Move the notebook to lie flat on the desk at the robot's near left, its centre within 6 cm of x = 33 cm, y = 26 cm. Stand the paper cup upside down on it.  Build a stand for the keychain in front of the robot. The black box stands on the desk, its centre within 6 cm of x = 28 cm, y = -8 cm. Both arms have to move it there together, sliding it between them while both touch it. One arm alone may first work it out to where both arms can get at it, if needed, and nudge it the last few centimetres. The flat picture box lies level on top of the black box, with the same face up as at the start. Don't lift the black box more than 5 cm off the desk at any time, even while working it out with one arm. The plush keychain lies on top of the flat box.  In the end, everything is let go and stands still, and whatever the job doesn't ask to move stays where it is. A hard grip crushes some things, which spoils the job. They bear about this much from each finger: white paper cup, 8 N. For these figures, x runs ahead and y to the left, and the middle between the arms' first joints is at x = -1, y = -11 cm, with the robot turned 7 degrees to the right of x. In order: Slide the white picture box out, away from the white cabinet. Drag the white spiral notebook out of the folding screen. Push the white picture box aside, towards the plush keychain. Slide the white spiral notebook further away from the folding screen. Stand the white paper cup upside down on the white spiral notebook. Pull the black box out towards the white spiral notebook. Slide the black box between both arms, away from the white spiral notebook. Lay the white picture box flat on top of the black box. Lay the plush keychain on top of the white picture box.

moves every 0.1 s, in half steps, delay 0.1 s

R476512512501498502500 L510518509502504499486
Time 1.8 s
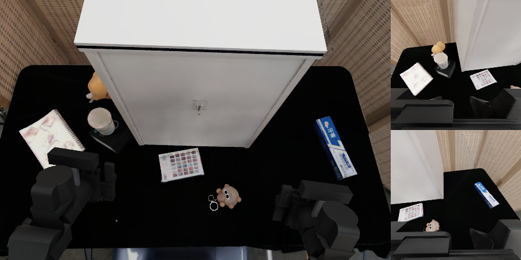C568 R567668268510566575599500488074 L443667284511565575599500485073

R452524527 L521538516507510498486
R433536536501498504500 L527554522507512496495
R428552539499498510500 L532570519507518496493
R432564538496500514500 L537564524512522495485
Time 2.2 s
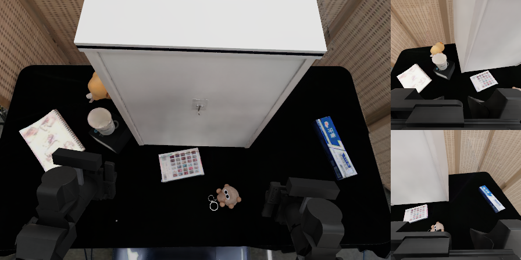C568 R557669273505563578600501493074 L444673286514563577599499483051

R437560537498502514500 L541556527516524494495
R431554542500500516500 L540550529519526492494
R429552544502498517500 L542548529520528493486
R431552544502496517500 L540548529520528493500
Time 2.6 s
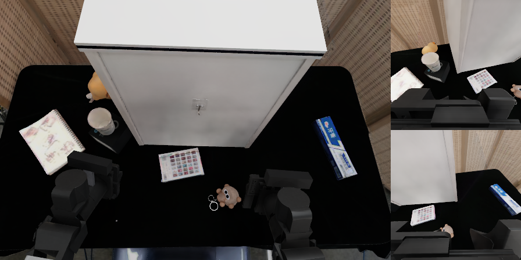C568 R546675279498562578600508496074 L449682289523557579596498473029

R431558542501496519500 L538552528518526494493
R427560541503494519500 L536554528516526494487
R427560541503494519500 L535554526516526494500
R425562541503492519500 L535556526518528494491
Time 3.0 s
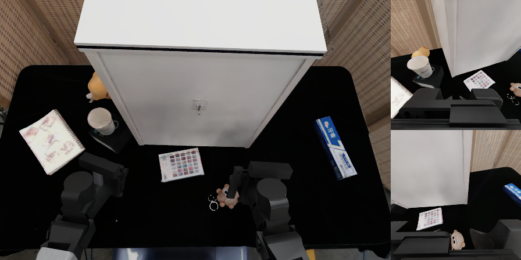C568 R537681285492560579599514499074 L453688292533550580593497463021

R425562542503492519500 L537556526519528492485
R427562541503492519500 L532556527518526494500
R428566539501492519500 L531556531518526494496
R430568540501492519500 L528554534518524494489
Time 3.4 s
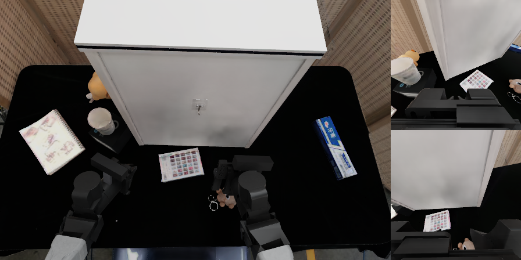C568 R526689293484557581597522505074 L459698297545543578587497451000

R432570538502492517500 L528554534518524494500
R435576537500494515500 L526554534516518494500
R438576533499496510500 L524552533514516495500
R442574531498496508500 L523548531511512497500
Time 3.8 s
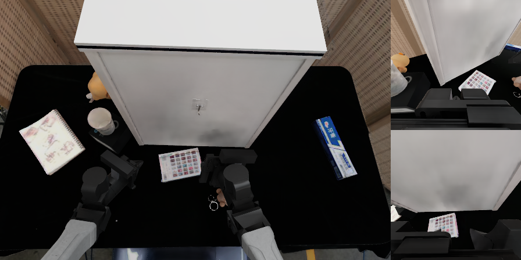C568 R516698299477554581596527508074 L463707303553537576582498444000

R457554522498498506500 L517534521507510498500
R467540523500500506500 L515524521507506498500
R471528525502502507500 L512516524506504500500
R470526527503502505500 L514518524506504500500
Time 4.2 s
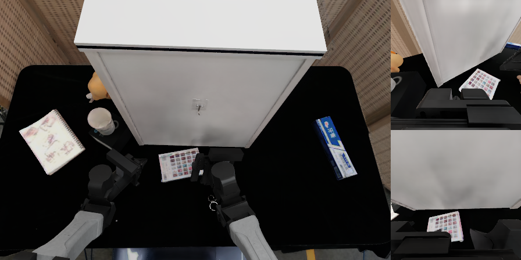C568 R511706302475555580595529510074 L464712306555535576581499442000

R474530522 L511522520
R478532515 L511524513
R484530512 L512522511
R487528511 L512520509
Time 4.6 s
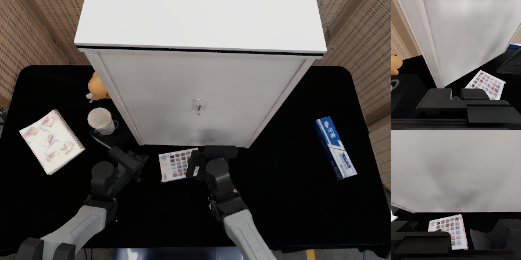C568 R508708305474554580595530510074 L464714309555533576581499442000

R485528509 L511520507
R485530509 L511522507
R486528507 L509524504
R488526505 L508520502
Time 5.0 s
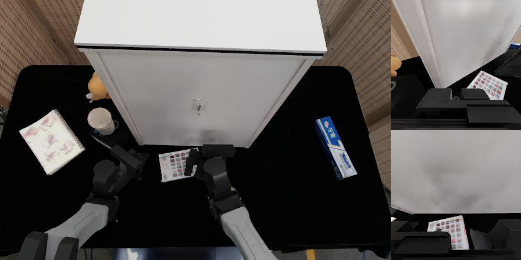C568 R506710306475553581595530510074 L465715311556533576581500441000

R491520502 L506518500
R494518500 L506514500
R494516500 L507514498
R494518498 L505516497
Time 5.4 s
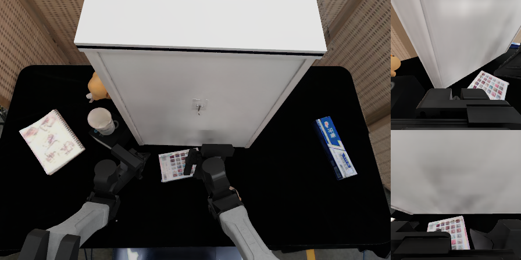C568 R506711307475553581595530510074 L465715312556532577581500441000

R494518498 L505518497
R494518498 L505516497
R497512497 L503510497
R500506500
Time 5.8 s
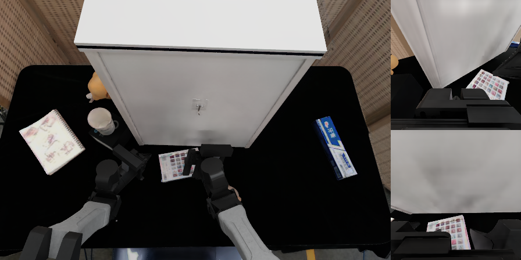C568 R505713306475554580595530509074 L466717311556534576580499441000

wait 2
R501508502 L499506504
R501516504 L500512506
R502526509 L501522511
R501534513 L503528513
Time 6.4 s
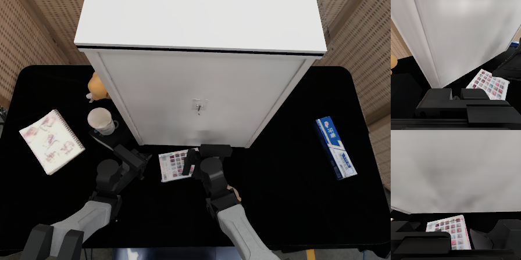C568 R505714307475554580595530509074 L466718312556534576580499440000

R500530515 L504526516
R498522514 L508520517
R495510511 L513510514
R490502508 L517504513
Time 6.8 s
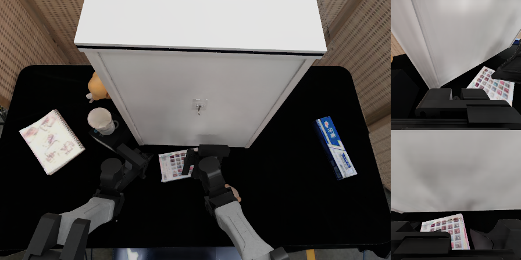C568 R504720308475556579595530509074 L468724314556534575580499440000

R486498505 L520500509
R482498499 L519500507
R482500497 L515500506
R486502498 L511502505
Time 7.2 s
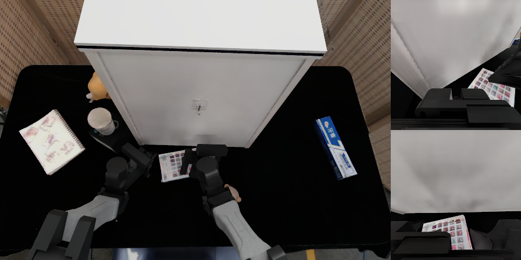C568 R502720308475554580595530509074 L471723315557533575579501439000

R488504497 L509504504
R488504497 L510504503
R489504495 L504504499
R489502493 L501504498
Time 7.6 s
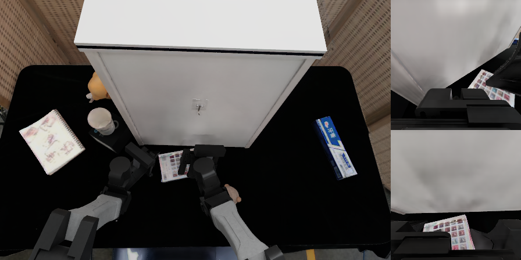C568 R501720309476554581595530508074 L473723315557533575579501439000

R490502489 L498504493497500497500
R488504482499500502500 L497504489
R488504476 L494504482
R486504467 L492506475497502497500
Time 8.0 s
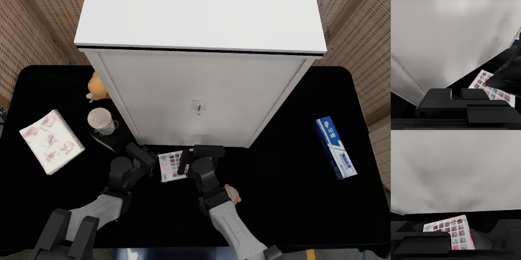C568 R501720309478554582596529506074 L473723315557533575580502439000

R484504459497500503500 L490506466495504497500
R482504450 L492506461494506498500
R480498443497500503500 L494504453494510498500
R478492441499502504500 L495500449495510497500
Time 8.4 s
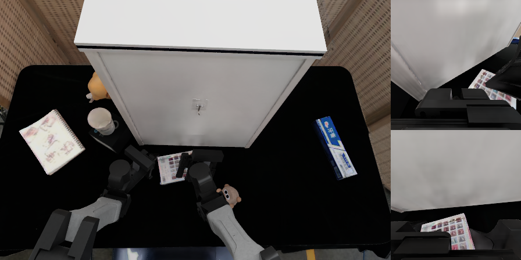C568 R500722305480554582596528505074 L472724313557533575579502439000

R480488441498502506500 L495498447495512497500
R482488444498504506500 L497496448497512497500
R485488445498504506500 L499496448497514497500
R485490445499504504500 L500496446497514497500
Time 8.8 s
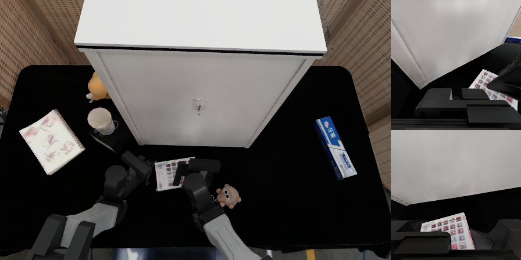C568 R498722298483554582596528501074 L470724307559534573578501437000

R485490445498504506500 L501496447497514497500
R487488445498504506500 L501496447497514497500
R487488445498504506500 L501496447497514497500
R489488446498504506500 L501496447499514498500
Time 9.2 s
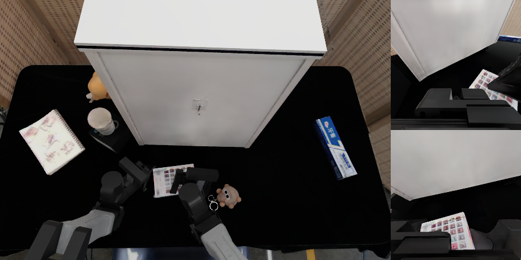C568 R497722291486554583596528498074 L469724301561534571576501435000

R489490446 L504496445499514498500
R491490446499504504500 L504496445499514498500
R491490446501504504500 L503496447497514497500
R493488447501504504500 L504496445497514497500
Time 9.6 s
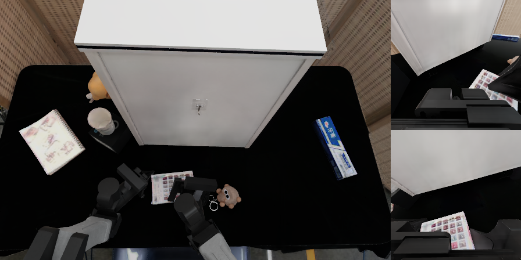C568 R496722285488554583596528495074 L468724297563534570574501433000

R493490447498504506500 L506498446497514497500
R495488449498506506500 L506500444497514497500
R496490451498506506500 L508500446497514497500
R496490453498504506500 L507498448497514495500
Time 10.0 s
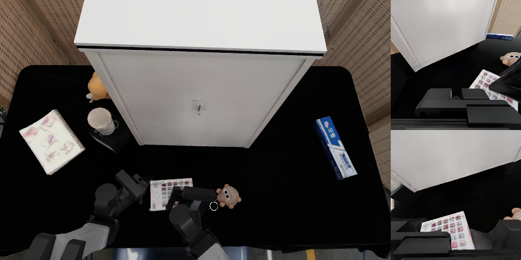C568 R495722278491554583596528492074 L468724291565534568572502430000

R498490460500502506500 L508498453495514495500
R498490467 L509500457495512497500
R507490475 L499498465495512497500
R517488482 L487498470495510497500
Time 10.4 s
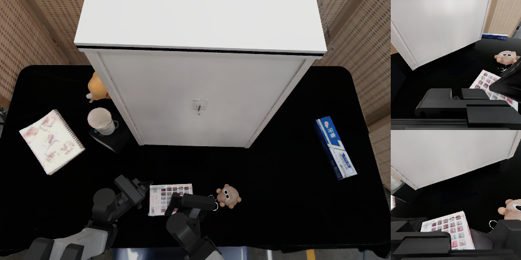C568 R495722274492554584595529490074 L468724288567534566570502428000

R522478485 L480488474495508497500
R525466490 L475480475494506498500
R522446493 L481460477494504498500
R525436492 L490446477492504498500
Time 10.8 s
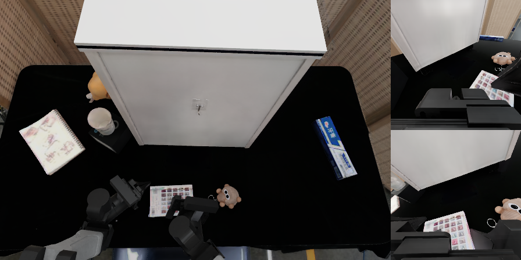C568 R496717273490552585594533491074 L466719287569531565568502427000

R521456489495498497500 L493466478490504499500
R515476489495498495500 L495490480488504499500
R515496489493498494500 L494514482485502500500
R518506488493498494500 L493520480485502500500
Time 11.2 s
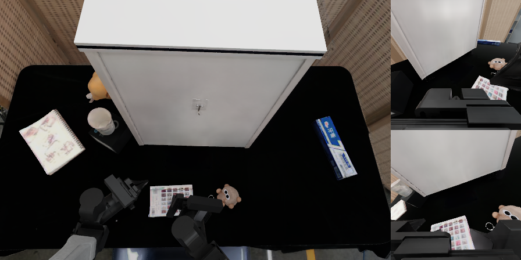C568 R497711273489552585594533491074 L466713287570531564567502426000

R515502489495498495500 L496514484490502499500
R512498493 L495508486492502500500
R512498495 L496504491
R509496496 L498500493
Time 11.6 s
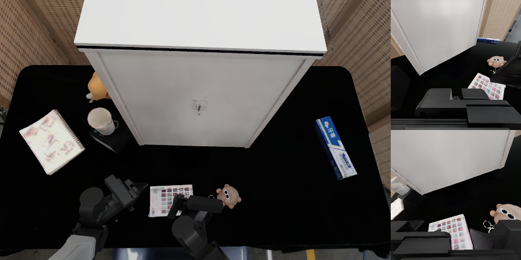C568 R498711272490554584594532491074 L465715285570534562566499425000

R505500495 L499496498
R503504495 L499494502
R501506496 L499496502
R501508496
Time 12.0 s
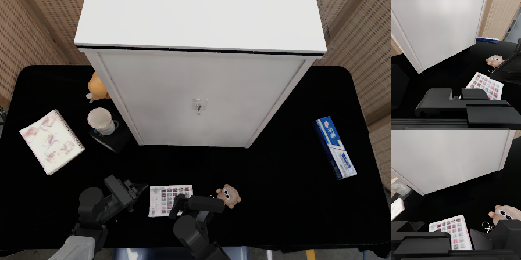C568 R498711272490554584595531492074 L465715284571534562566498425000

R501506496
R501506496
hold
hold
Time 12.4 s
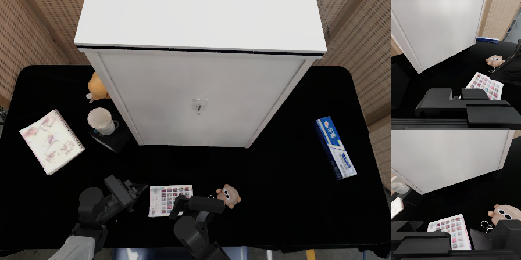C568 R499711272490554583595531491074 L465715284571534562566498425000

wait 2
R496496509496500499500 L471500509502498501514
R493494519493498496500 L442500516502498501512
R490490524491496496500 L423502519502500501511
R486488531491496496500 L422502521
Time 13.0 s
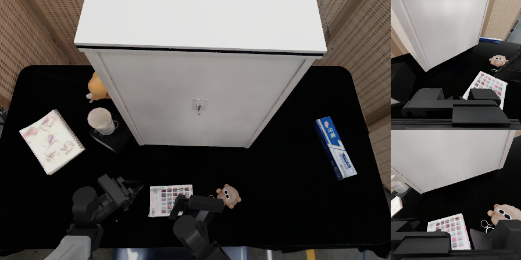C568 R498710273490556582595530492074 L456714287568533566569500428011

R489496526487494493500 L431508517496508501500
R491506518486494490500 L437516513492510500500
R492508514484494490500 L437520513490508499512
R492510514484494490500 L437520513488504497512
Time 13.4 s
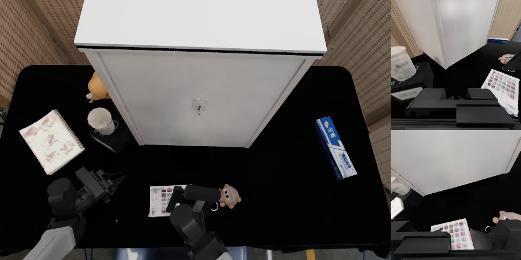C568 R496708276489558580596528492074 L444711293567532567570503429014

R492508516484494490500 L438520515488502497506
R494508517484494490500 L439516519486494496500
R494508515484494490500 L440516526484488498500
R495508513486494492500 L440514526484484498500
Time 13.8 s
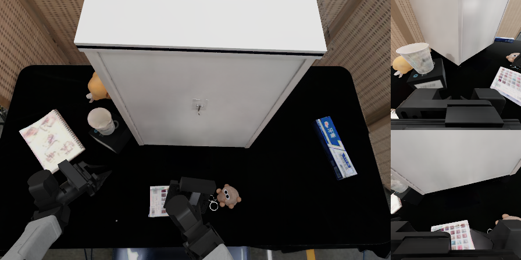C568 R495708279489563577597524494074 L432711298564533569572503431022

R493510513484494492500 L436516533482476497511
R493510513484494492500 L429518535480470499511
R492510514486494490500 L431520536480468499506
R493510513484494490500 L428520539478462496500
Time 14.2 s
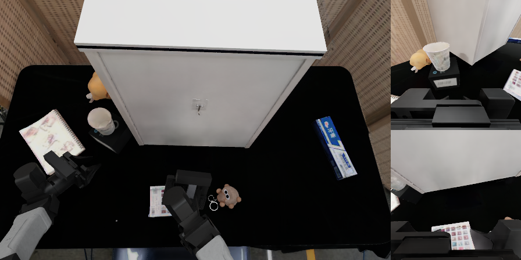C568 R493708281489569572598520495074 L420709305555536575580502440034

R493512513484494490500 L425520542478458496500
R495512513486494492500 L437524535479462494500
R495512513484494490500 L434522539479458494509
R495514513482494489500 L429522542479454494509
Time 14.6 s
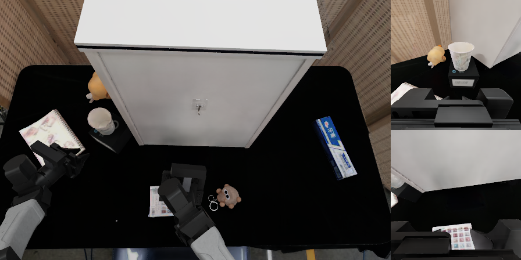C568 R492708282490573568599516497074 L410707312542539582589500454036

R493512513486494492500 L441524534479462493506
R493514511486494492500 L435524537481458493500
R496516509482494489500 L430528538479454493500
R495516511486496490500 L443530529481460493500
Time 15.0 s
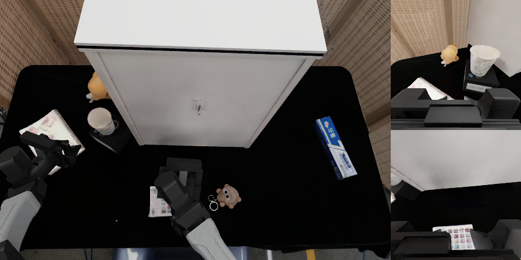C568 R490708284491577563599513499074 L400706319527542586596499470043

R495516513486494490500 L438530533481456493508
R496518509484494490500 L433530534481454493508
R495516511486496492500 L445532529481460493506
R495516513486496492500 L442534532483458494500
